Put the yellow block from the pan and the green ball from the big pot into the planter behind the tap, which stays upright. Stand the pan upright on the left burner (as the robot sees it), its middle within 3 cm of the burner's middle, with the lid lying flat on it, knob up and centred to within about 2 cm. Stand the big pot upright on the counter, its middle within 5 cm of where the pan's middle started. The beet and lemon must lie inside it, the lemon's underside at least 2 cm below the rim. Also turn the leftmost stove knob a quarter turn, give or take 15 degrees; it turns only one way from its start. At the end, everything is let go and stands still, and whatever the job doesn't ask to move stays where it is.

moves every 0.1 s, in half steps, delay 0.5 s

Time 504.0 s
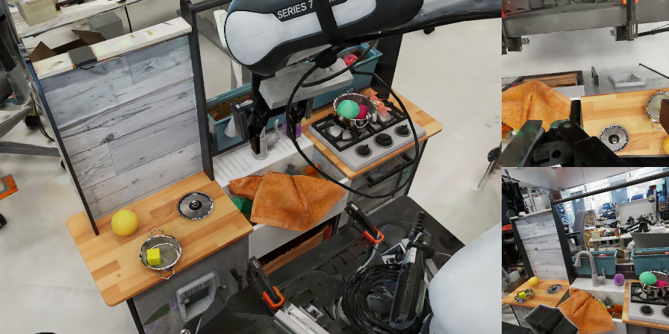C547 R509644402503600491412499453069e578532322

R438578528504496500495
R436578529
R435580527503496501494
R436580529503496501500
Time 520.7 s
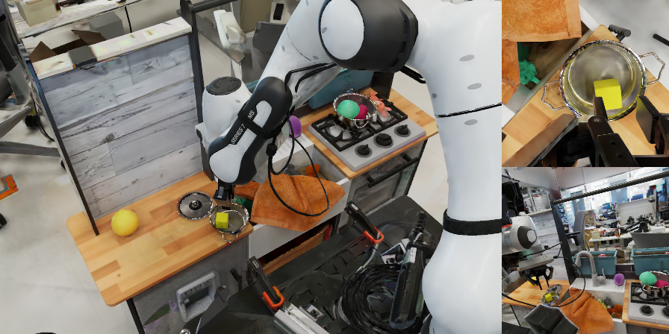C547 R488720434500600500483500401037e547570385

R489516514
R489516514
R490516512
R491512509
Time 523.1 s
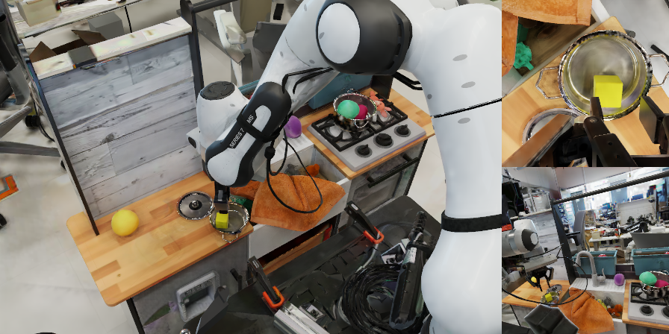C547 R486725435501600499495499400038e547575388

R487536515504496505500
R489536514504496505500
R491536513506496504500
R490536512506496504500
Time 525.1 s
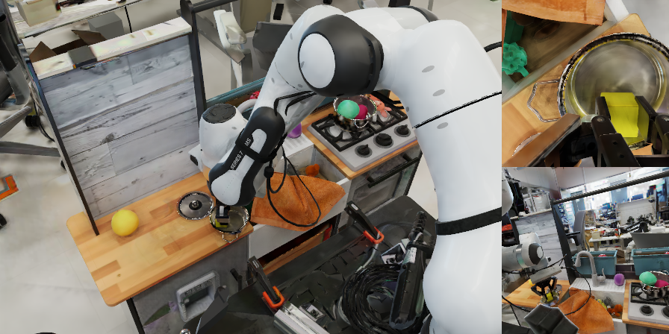C547 R485738436500600500497500400029e543585391

R503498496
R500498496
R498498496
hold
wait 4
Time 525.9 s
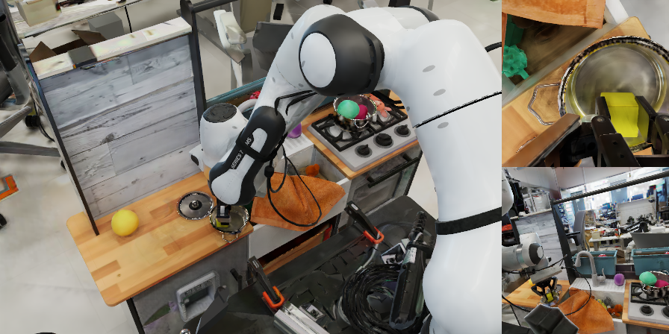C547 R485738436500600500497500400029e543585391

R505484497
R511468495
R513434496
R514402493
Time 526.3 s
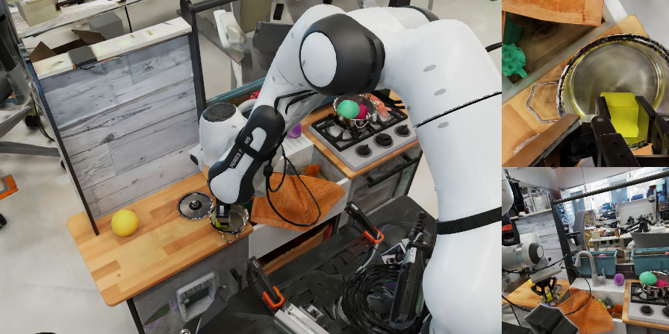C547 R485738436500600499497499400029e544585391

R522374496500502500490
R530358497501506502490
R549370505502514504490
R566386512503520505490
R578408518502524508490
R581422520502526508490
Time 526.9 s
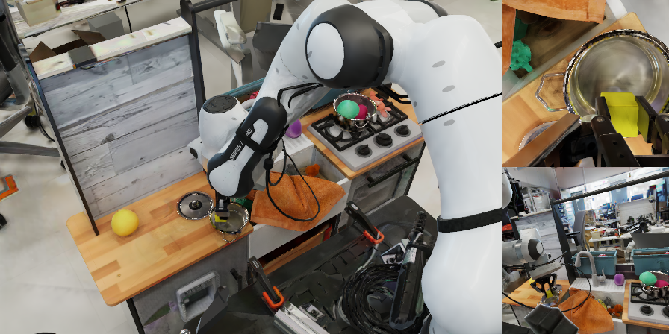C547 R485730438499600499497499400029e547579390

R577430525503528510490
R570432528503528512490
R563432534506528513490
R560432540506528513490
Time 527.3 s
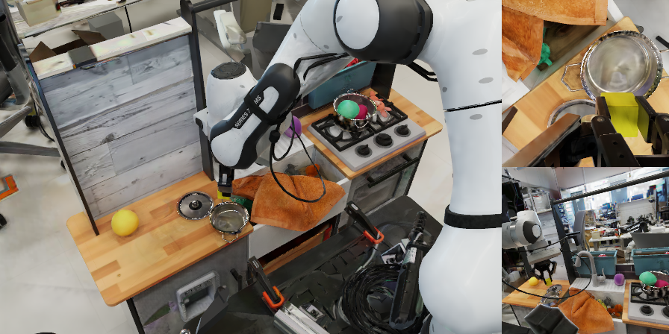C547 R490712442496600500488500401029e554568386

R558434545509530513490
R555436549509530513490
R551440555511530513490
R550444558511530513490
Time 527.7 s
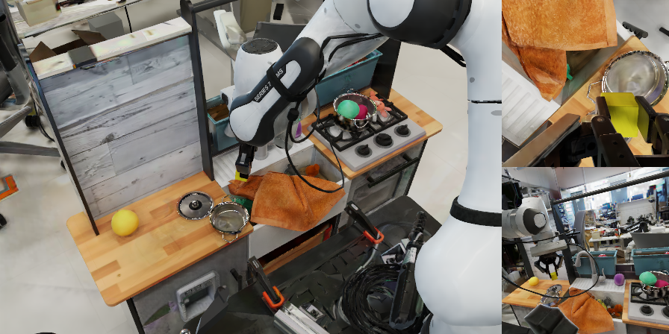C547 R501704448491600500474498404029e563561384

R544448563510530511490
R542452568510530511490
R536456578512530510490
R531460585512532512490
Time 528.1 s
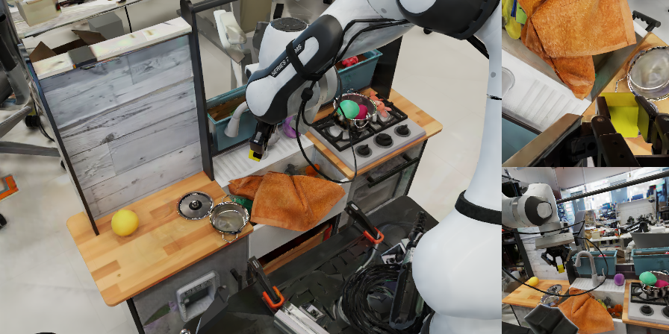C547 R510694458485599505458498409029e570557381

R524466591512532510490
R522472596512534510490
R516484601512532510490
R512492606512532510490
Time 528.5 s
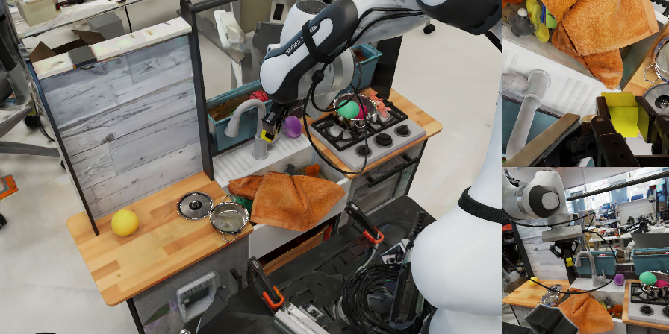C547 R517689467481598509447498415029e573555381

R505502611511532508490
R501508615511530508490
R494514616510528506490
R487518615510528506490
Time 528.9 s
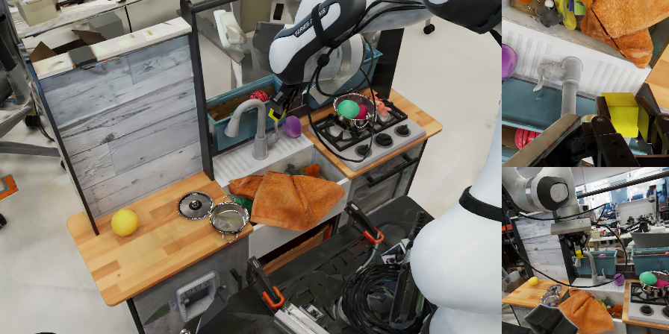C547 R521683479479596516437499422029e575557382

R483522615508526507490
R479526613507524505490
R484522586506518504490
R484522577505516502490
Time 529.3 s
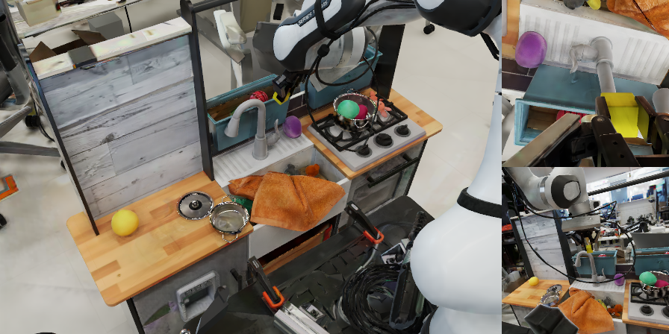C547 R523682493478595522428499430029e575562386

R483522571503516501490
R484518568503516501490
R485516556502514499490
R486516549502512499490
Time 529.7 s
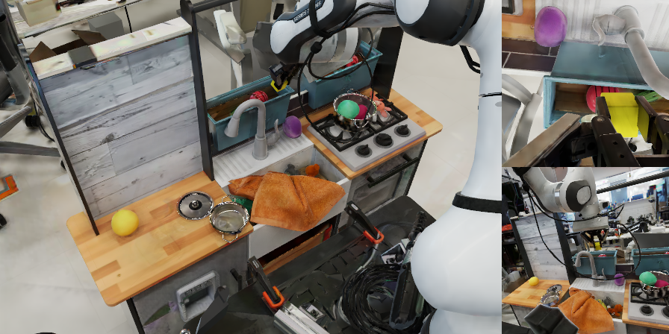C547 R522684507477593528422499437029e573570392

R487516542502510499490
R490514538504510498490
R490512534504510498490
R491512531502510499490
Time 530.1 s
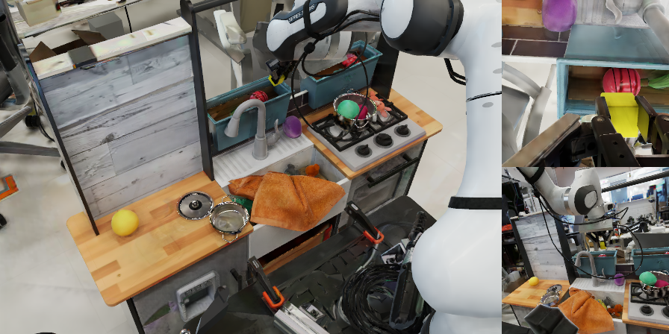C547 R521686515477593530420499441029e571577396

R490512529502510499490
R492510529501510497490
R493510526501508497490
R492508520501508497490
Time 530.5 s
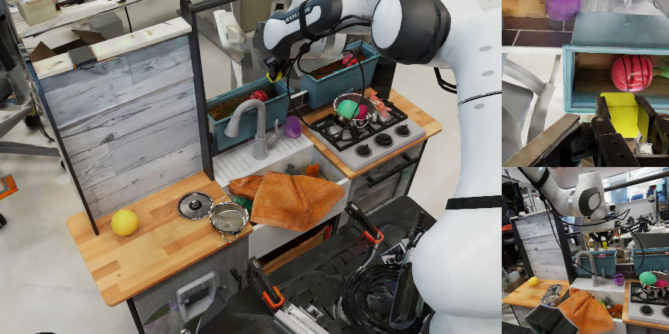C547 R520688520477592531418499442029e569582398

R494508514501506497490
R494506510501506497490
R495506507501506497490
R496506506501506497490
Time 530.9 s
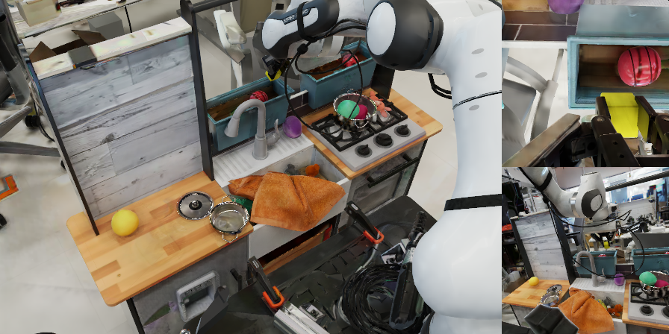C547 R519688522477592531418498443029e568585399

R495504504501506497490
R495504504501506497490
R497504504
hold
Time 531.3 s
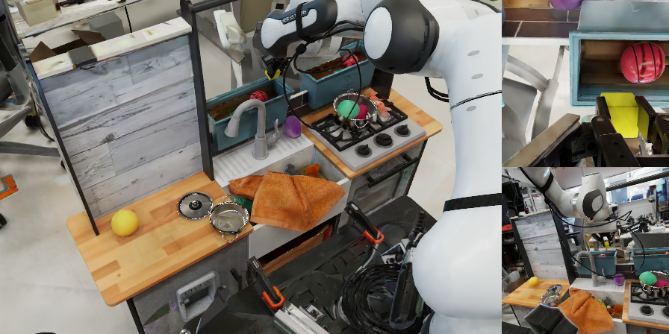C547 R519689523477592532417498444029e568587400

hold
R504500503
hold
hold
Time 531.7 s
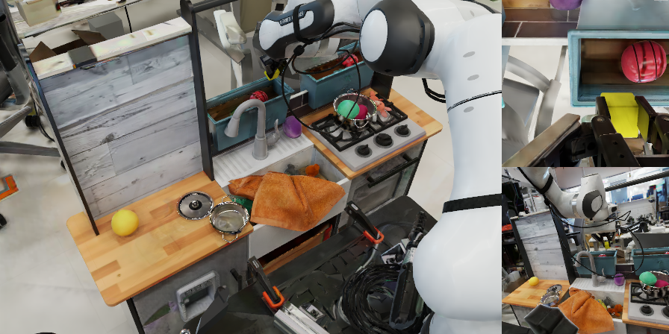C547 R518689524478592532416499446029e567587400

hold
hold
R500520504
R500536509
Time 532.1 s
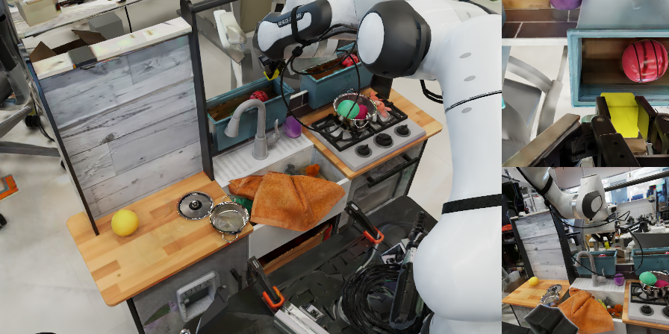C547 R518689524479592532416499446029e566588400

R500538509
R500542509
R498536510
R498530510
R498524510
R496516511
R496514506
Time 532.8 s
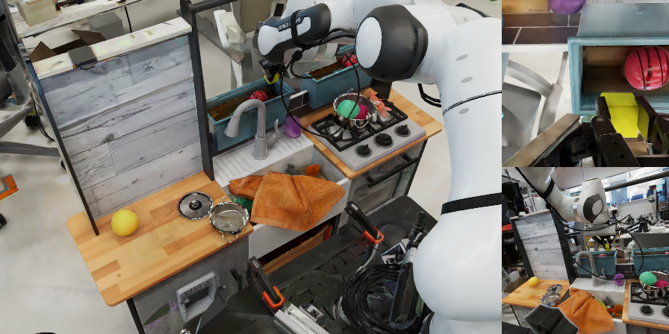C547 R519694524479593531415499447029e566591401

R495514504506498499490
R496516502504498500490
R498516501
R501510502
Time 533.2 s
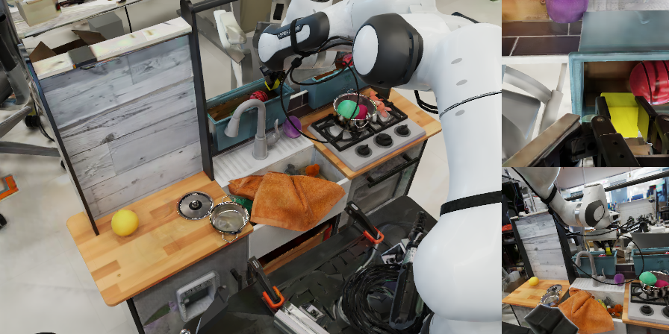C547 R519699524479593531415498447029e566594402

R499504503
R500500504
R500498504
R500498504504496500514
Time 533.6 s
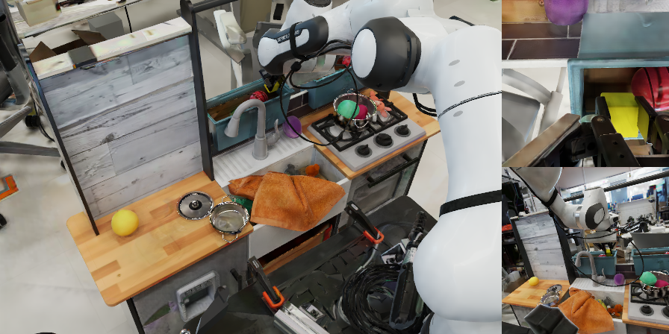C547 R519701524479593531415498447029e565595402

R500498504504496500508
R499500503504496498508
hold
hold
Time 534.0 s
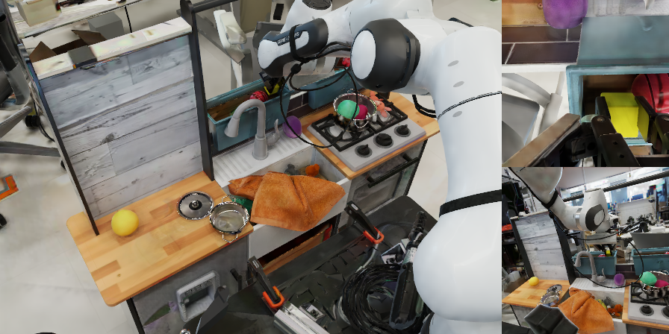C547 R519702524479593531415498447029e565596402

hold
hold
hold
hold
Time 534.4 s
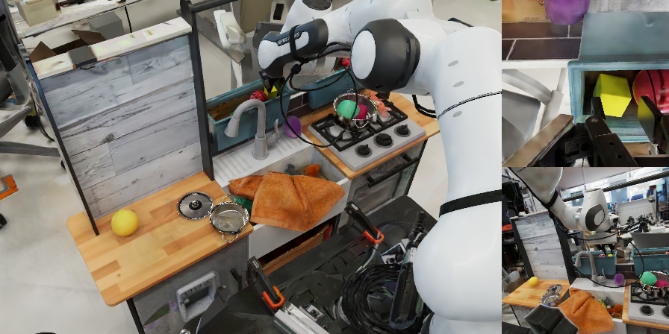C547 R519702525479592532415499447036e565596402

hold
hold
hold
hold
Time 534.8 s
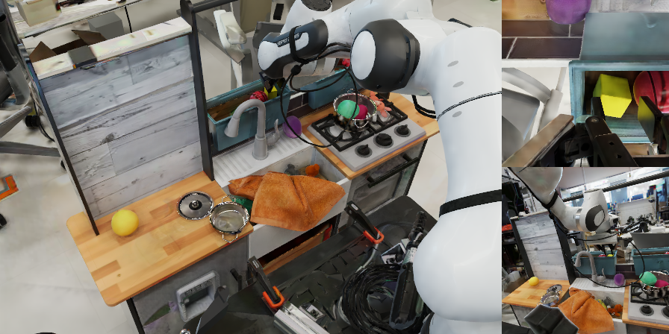C547 R519702525479592533416500446036e565596402

hold
R502482495
R505464491
R518444487498512501500
R533428482496520502500
R556436473492536502505
R567452465490546503505
R575472461488554503507
R574486460489556505500
R569492464490558507506
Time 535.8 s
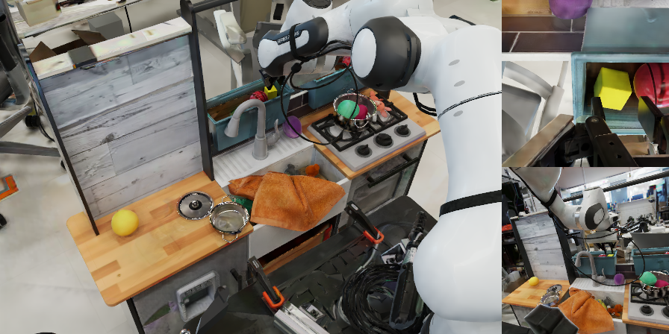C547 R521696525480592535414501449037e566592401

R566494466492558506500
R563496469493558508506
R560496473493558508500
R557498476491556509505
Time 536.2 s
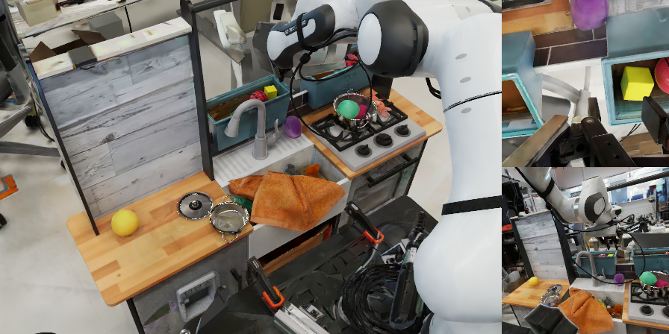C547 R532693523488593535405499470045e565584398

R557500479492556511500
R554504483492556511505
R552506483492558511500
R550510484492558511505
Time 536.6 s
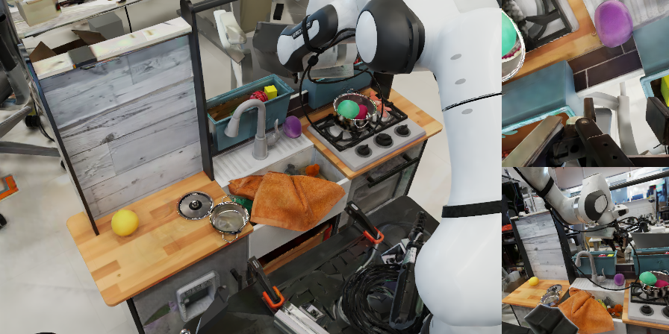C547 R542694521495594535400497493051e564581397

R547514486492558511500
R544520490492556511505
R542524495492556511500
R542530499492556511505
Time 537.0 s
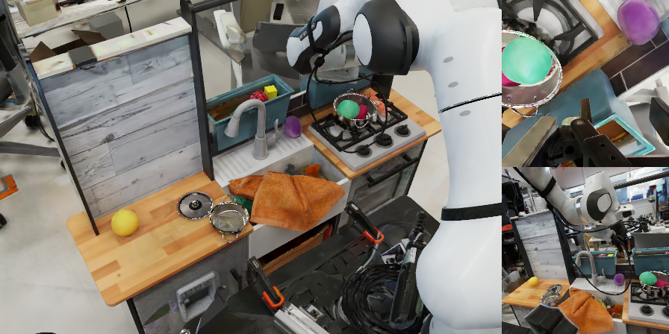C547 R552695520501594534402494520057e563580396

R538532506494556510500
R521526507495542509500
R514526511495538509500
R512524510495536509500
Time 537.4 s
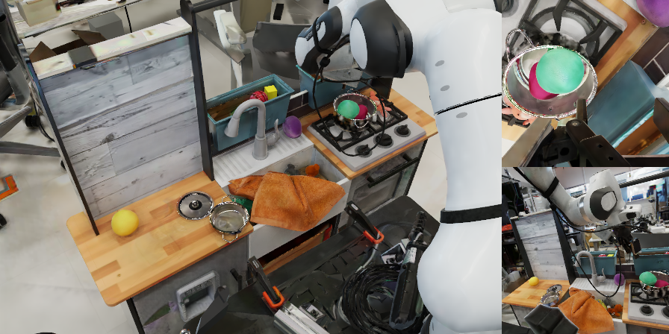C547 R562696520506594532411491545062e562581396

R512522512495536509500
R507520510495528507500
R503520510495524507504
R500518509496522506500
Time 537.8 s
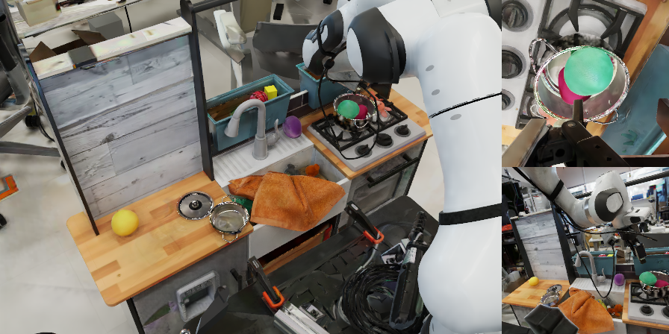C547 R569699520510595530423488563065e562584397

R500518509496524506500
R499518507496524506500
R499520507495522507500
R496518506495520507500
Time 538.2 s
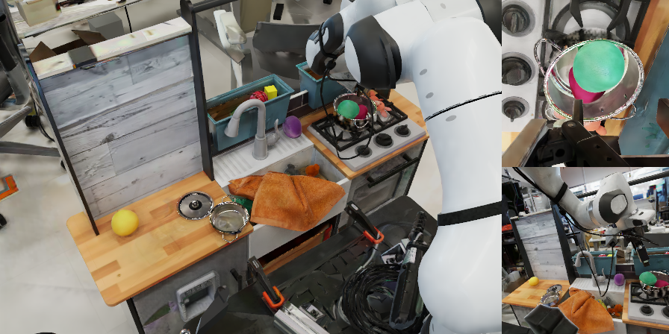C547 R573701521512595528432487572066e562586399

R493516504495514504500
R488512503495510504500
R486510503495508504500
R485510501495508504500
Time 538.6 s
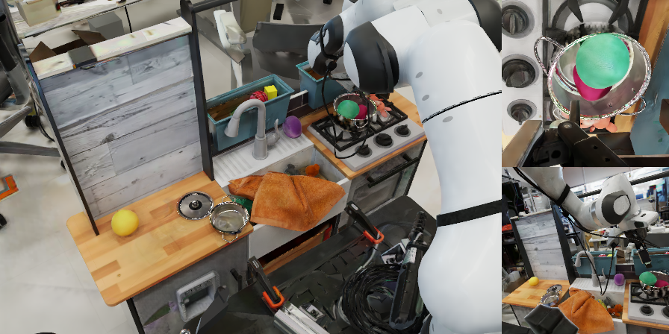C547 R575702522514595527440486579069e562589399

R486508498495508504500
R487508500495506504500
R491506500
R496504502
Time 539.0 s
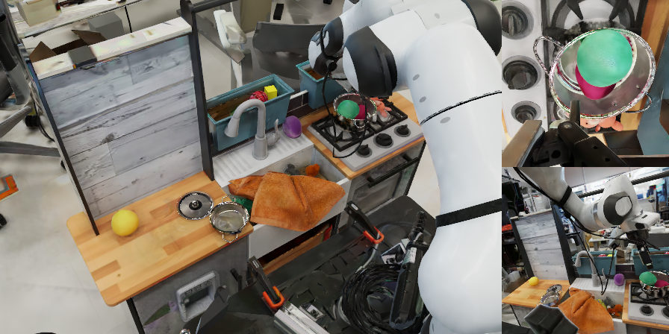C547 R576703523514595527442486580069e562590400

hold
hold
hold
hold
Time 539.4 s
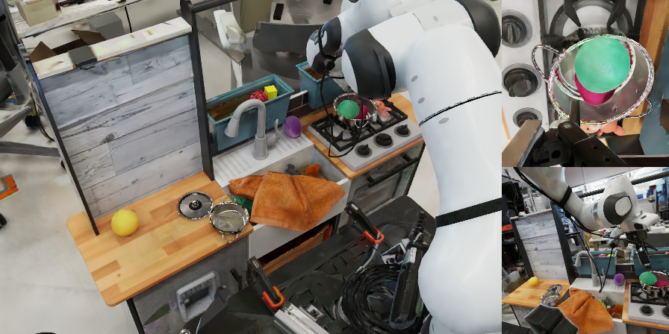C547 R574704522513596525444486582069e562591400

hold
hold
hold
hold
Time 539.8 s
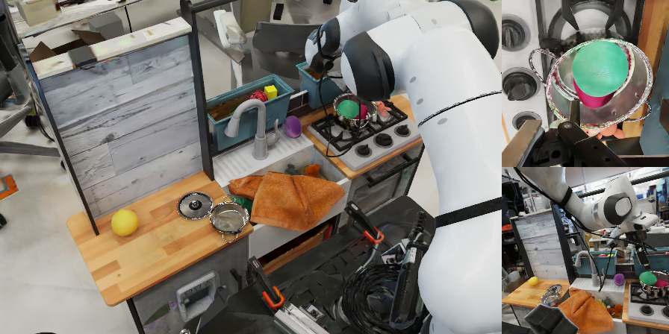C547 R574704523513596525445486582069e562592400

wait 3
R502518504497494499500
R504538509494490496500
R507560514492484493500
R511574522491482491500
R511564522494484492500
R508560521497486495500
R506550517500488496500
R504538513500490496500
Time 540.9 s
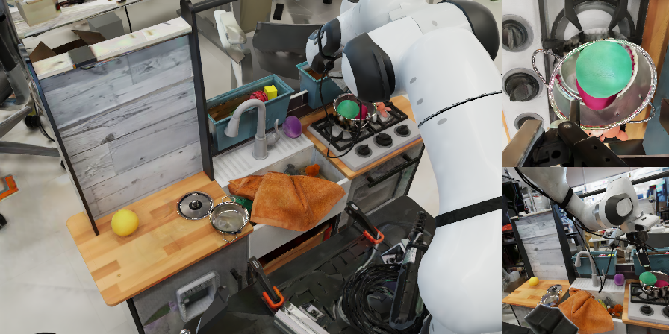C547 R574707522513597522444489582069e563595401

R503532510500492496500
R500528509500492496500
R501526506500494496500
R500522504501494497500
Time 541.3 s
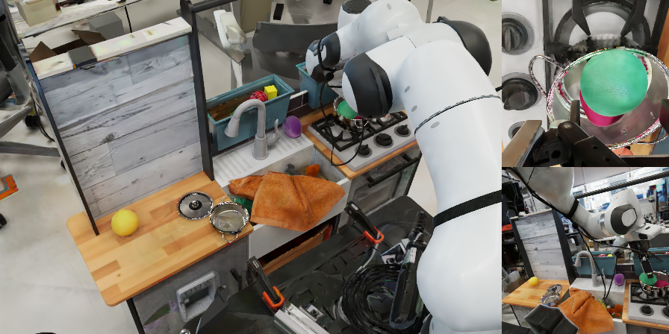C547 R576716524514597520440492580069e564604403

R504522503499494498500
R503522501
R503522501
R503520501501494497500
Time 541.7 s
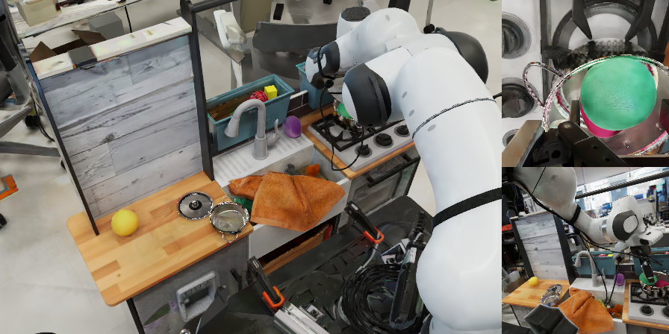C547 R576720524514597520439492579069e565608404

R501514502501494497500
R500510504501494497500
R500506504503494496500
R500506504503494496500
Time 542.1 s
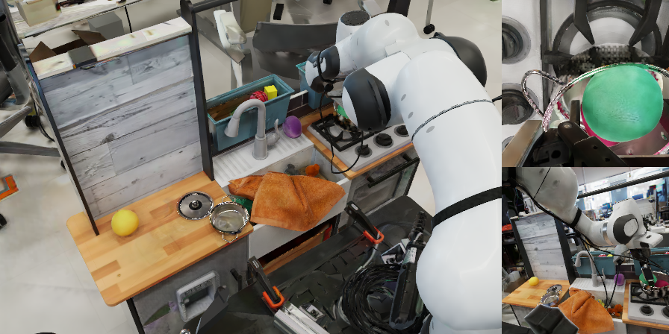C547 R576723524514597520439493579069e565610404

R502506504503494496500
R500504504503496496500
R500504504502496499460
R500502504502498499460
